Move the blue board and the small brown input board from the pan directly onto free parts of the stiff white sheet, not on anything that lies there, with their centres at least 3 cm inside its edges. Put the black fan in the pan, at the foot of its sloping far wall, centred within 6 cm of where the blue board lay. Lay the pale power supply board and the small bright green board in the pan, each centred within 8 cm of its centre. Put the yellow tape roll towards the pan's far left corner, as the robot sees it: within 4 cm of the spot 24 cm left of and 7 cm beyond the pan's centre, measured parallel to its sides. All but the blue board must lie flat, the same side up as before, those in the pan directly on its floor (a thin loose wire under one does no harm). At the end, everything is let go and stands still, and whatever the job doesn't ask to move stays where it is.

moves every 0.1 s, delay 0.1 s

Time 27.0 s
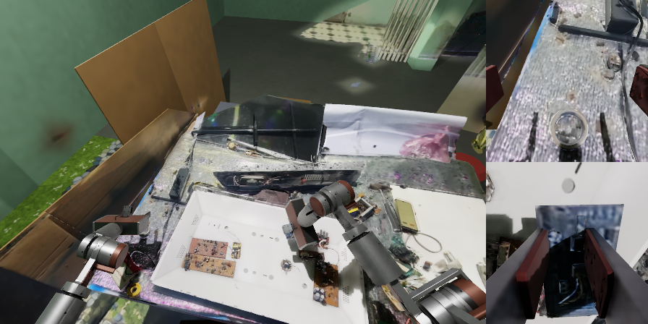C546 R548706356495597523474476594023e603650276 L395705374498568573600501502084e393658236 E500547

R500490501
R500496500
hold
hold
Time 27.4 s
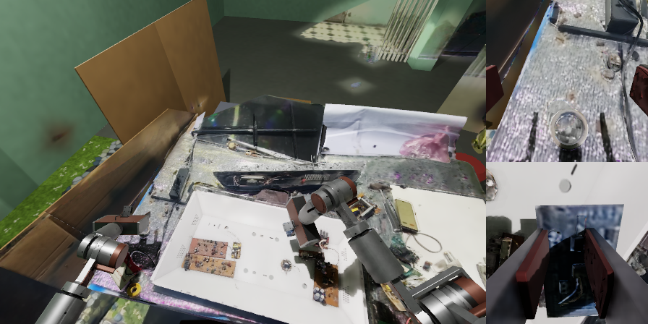C546 R548703356495597523474476594023e603650277 L395705374498568573600501502084e393658236 E500547

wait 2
R502500502e500500500
R509501505500503500490e502500499
R519501508500507501490e504500498
R530500512500510501490e506501497
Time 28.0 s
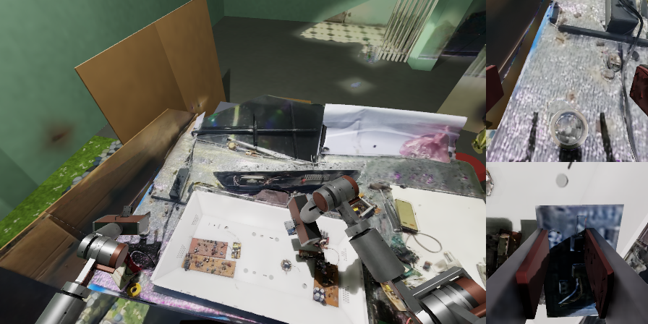C546 R550702358495597524478475594023e604650277 L395705374498568573600501502084e393658236 E500547

R541501514499513501490e507500497
R550503515499516501490e508500496
R560503514499519501490e510500496
R570504512498521501490e512500495
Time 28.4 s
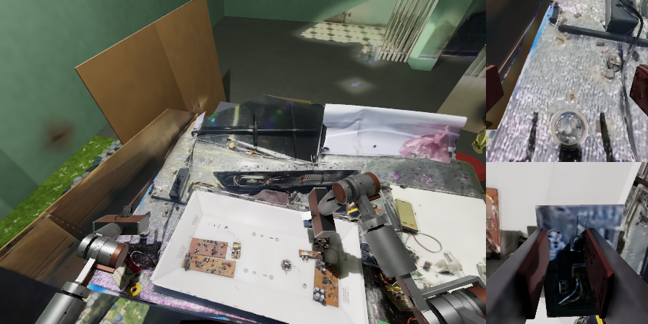C546 R569703365498597524499476597023e607650276 L395705374498568573600501502084e393658236 E500547

R578505508498522501490e514499495
R586506503498524501490e516499493
R592507496498526501490e517499493
R597507488498528501490e519498492
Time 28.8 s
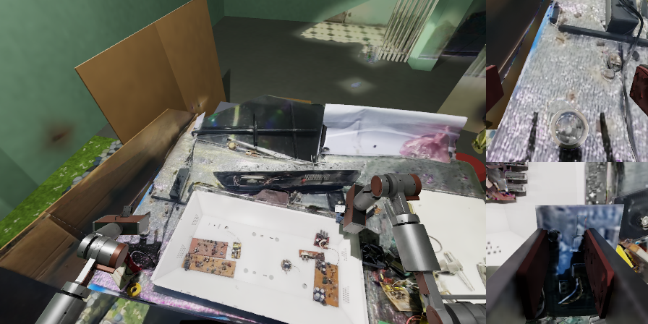C546 R599705369504598521529479593023e612650275 L395705374498568573600501502084e393658236 E500547

R601507479498528501490e521498492
R602506470498529501490e522497492
R601506461497530501490e523496492
R599506453497529502490e524495492
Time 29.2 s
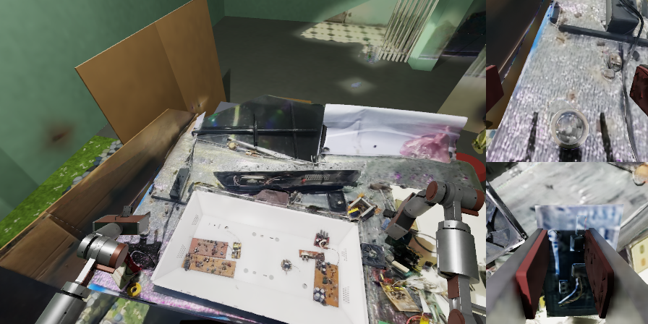C546 R643708361510598515567482573023e621649271 L395705374498568573600501502084e393658236 E500547

R595505445498529502490e524494490
R589504439498529502490e525494489
R582503434498528502490e526493489
R574501431498528502490e525492489
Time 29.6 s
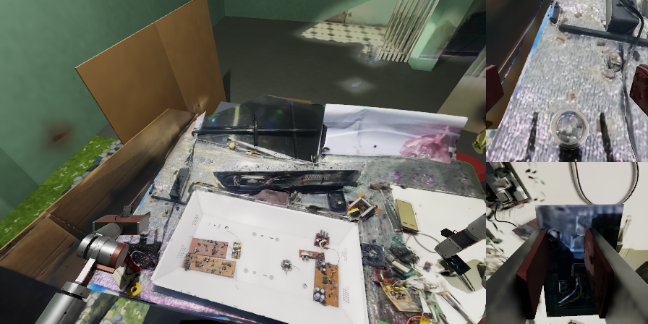C546 R690710336511599505594488532023e633646267 L395705374498568573600501502084e393658236 E500547

R566501429498527502490e525491489
R558500429499525502490e524491488
R549499431500524503490e523491488
R542498435500523503490e523490488
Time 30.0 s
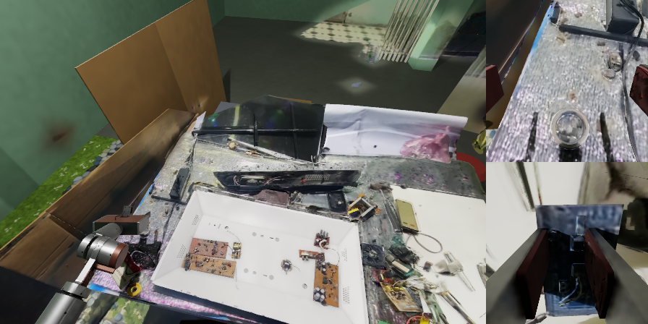C546 R718711306508600499599492493023e643642262 L395705374498568573600501502084e393658236 E500547

R535497439500521503490e521490488
R528497444501519502490e519491488
R523497450501517502490e516492488
R518498456501515503490e516491490
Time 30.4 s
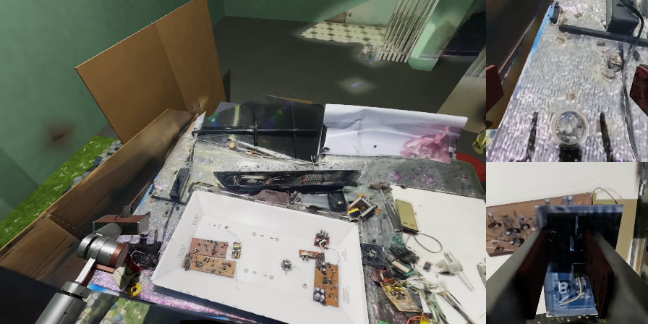C546 R733710281503600497593496462023e652638257 L395705374498568573600501502084e393658236 E500547

R514498463502513502490e513492491
R511498470501511501490e510494492
R508498477501508501490e508495494
R505499484501505501490e506496496
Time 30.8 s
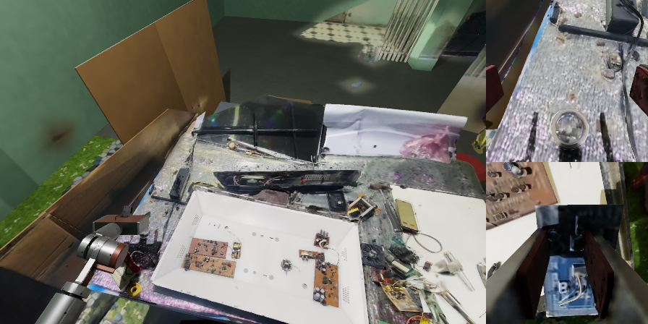C546 R739709266500600499584500446023e658635254 L395705374498568573600501502084e393658236 E500547

R502500491501503501490e504498498
R501499496e501499499
hold
hold
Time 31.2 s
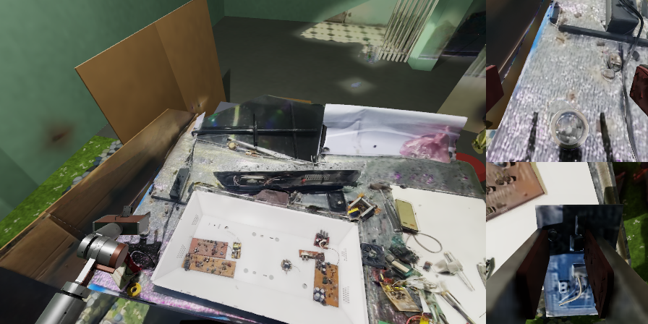C546 R740709263499600500582501442023e659634253 L395705374498568573600501502084e393658236 E500547

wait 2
R499506499
R498512498
R498513498
R498514498500501500490
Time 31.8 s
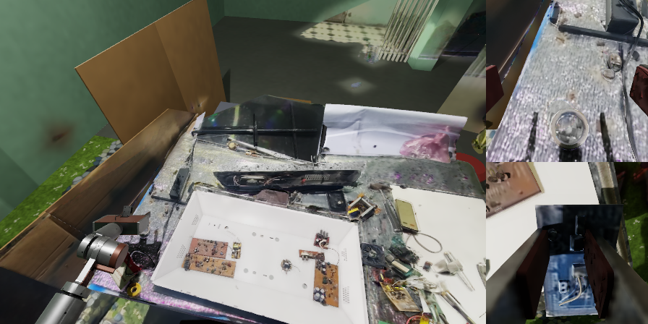C546 R740712262499600500582501442023e659635253 L395705374498568573600501502084e393658236 E500547

R498514498
R499512498
R499511498
R498512498
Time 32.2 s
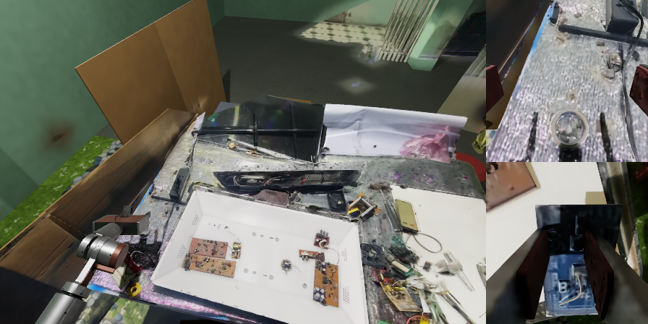C546 R739718261499600500582501442023e659635252 L395705374498568573600501502084e393658236 E500547

R498513497
R498514497
R498514498500501500490
R498512498
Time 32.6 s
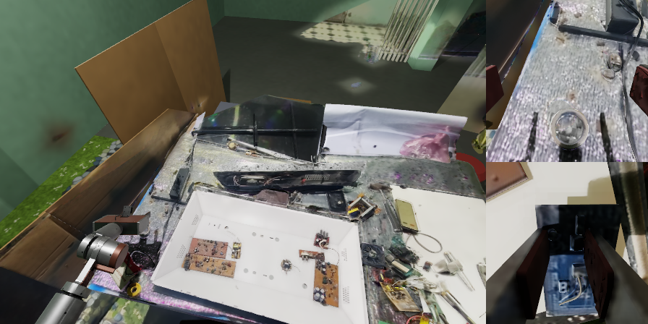C546 R739723260499600500581501442023e658635250 L395705374498568573600501502084e393658236 E500547

R500507499
R500505500
R500504500
R500504500
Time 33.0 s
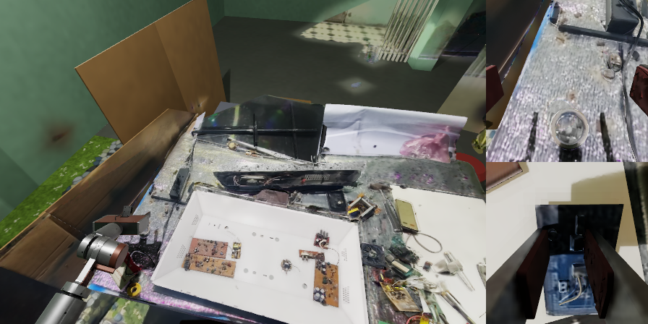C546 R738727260499600500581501442023e658636250 L395705374498568573600501502084e393658236 E500547

R500503500500500500514
R500501500500500500512
R500500500499501500505
hold
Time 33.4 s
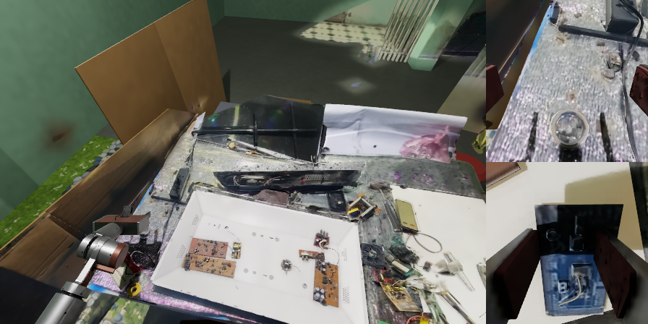C546 R738728259499600500581501441035e659635250 L395705374498568573600501502084e393658236 E500547

hold
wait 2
R500494500
R500488500
R500486500
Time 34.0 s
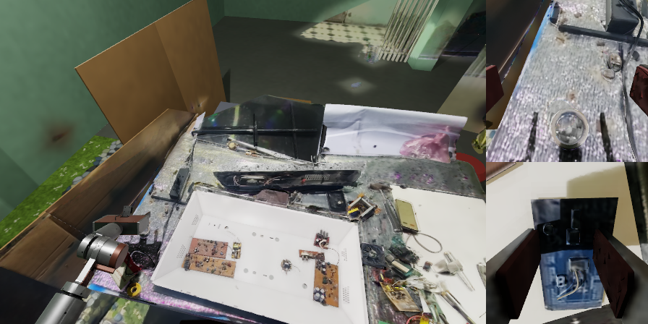C546 R738726259499600499580500440035e658636250 L395705374498568573600501502084e393658236 E500547

R500486500
R500489500
R500489500500500500540
R500487500500500500540
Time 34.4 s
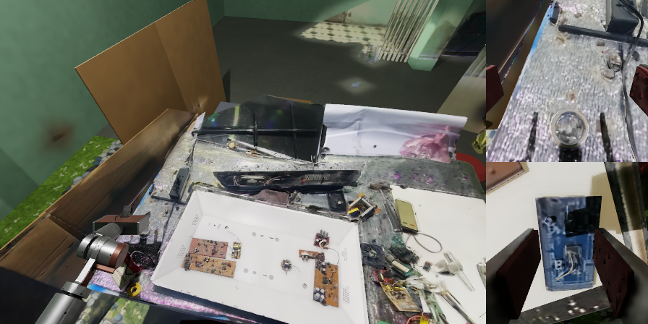C546 R738721258499600499580500440044e658636250 L395705374498568573600501502084e393658236 E500547

R500486500500500500531
R500486501500500500510
R499487501
R500491500
